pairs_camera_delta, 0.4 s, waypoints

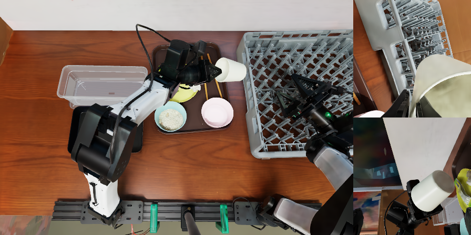R 322 -90 617, -60 -74 29, -1 37 93, 91. L 137 -154 707, 88 -17 45, 45 -2 -89, 6. Camera 792, 0 -33 -94

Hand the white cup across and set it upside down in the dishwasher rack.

R: position x=-94 y=+22 z=+5 rotation rx=-4.9 ry=-13.0 rz=-14.9 | L: position x=-48 y=+44 z=-31 rotation rx=-9.5 ry=+16.8 rz=-3.8 grip=-6
